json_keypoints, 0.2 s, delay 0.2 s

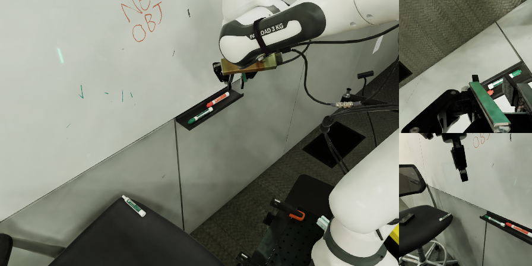R 455 -194 283, 9 -18 -98, 74 67 -6, 31. Camera 52 539 894, 42 -58 -70, -81 -59 0
{"arm": {"points": [445.0, -172.1, 400.8, 436.3, -211.0, 284.8, 474.2, -176.6, 281.7]}}

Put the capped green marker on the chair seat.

{"arm": {"points": [520.6, -214.2, 300.9, 521.2, -230.2, 179.3, 570.6, -222.2, 189.2]}}
